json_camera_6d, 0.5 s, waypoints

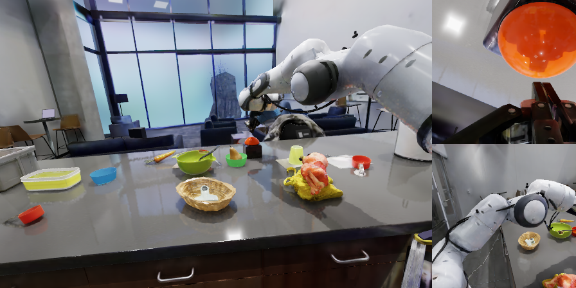R 212 -78 1093, -5 69 72, -85 35 -39, 0. Camera 387, -7 -96 -26
{"arm": {"position": [0.212, -0.078, 1.093], "rotation": [0.527, 0.630, -0.570, -0.848, 0.352, -0.395], "gripper": 0.000}}

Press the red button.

{"arm": {"position": [0.214, -0.094, 1.074], "rotation": [0.528, 0.633, -0.567, -0.848, 0.354, -0.394], "gripper": 0.040}}
